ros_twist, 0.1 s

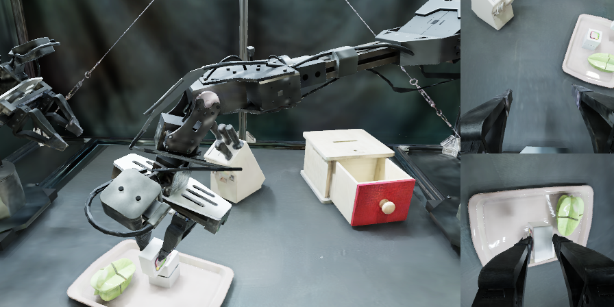R -182 94 102, -4 33 -94, 33 90 30, 21. L 16 291 182, 6 -76 -65, -100 -9 1, 69. Camera -583 -35 416, 92 6 -40, 7 -100 0

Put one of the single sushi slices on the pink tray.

right_twist: {linear: {x: -0.006, y: 0.013, z: -0.004}, angular: {x: 0.07, y: 0.42, z: 0.11}}
right_gripper: {position: 0.008}
left_twist: {linear: {x: 0.000, y: 0.000, z: 0.000}, angular: {x: 0.00, y: 0.00, z: 0.00}}
left_gripper: {position: 0.069}
